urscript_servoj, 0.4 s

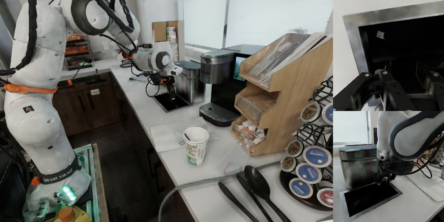R joints 20 27 7 -107 -12 139 46, 594 286 38, 11 -2 -99, 21 98 0, 42. Camera 196 -546 480, 34 80 -49, 90 -43 -8
servoj([0.3446, 0.4763, 0.1280, -1.8737, -0.2019, 2.4327, 0.8068])
rq_move(133)

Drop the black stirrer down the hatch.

servoj([0.2458, 0.1756, 0.1329, -2.0659, -0.0604, 2.2893, 0.7160])
